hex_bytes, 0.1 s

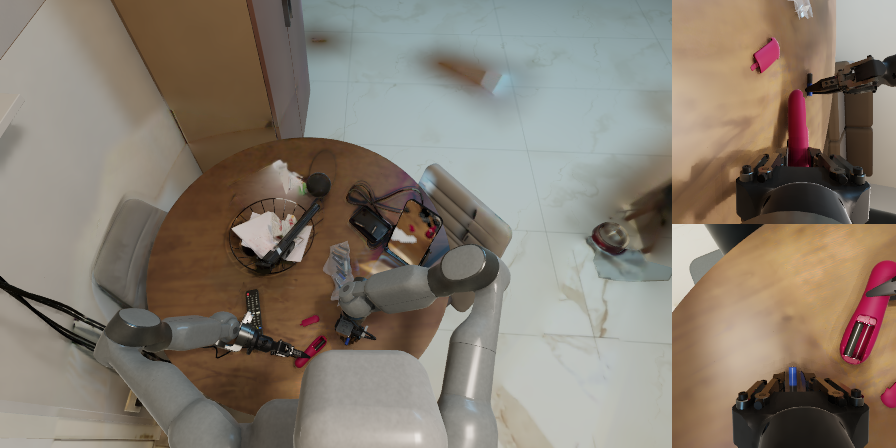R 8 1313 296, -7 98 -16, -93 -1 37, 23. L -128 1298 244, 89 41 -20, 40 -91 -13, 27. Camera 1325, -2 87 50, 100 2 0

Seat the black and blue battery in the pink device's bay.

8087FE7FB800800800C4E800800800800800800FFF
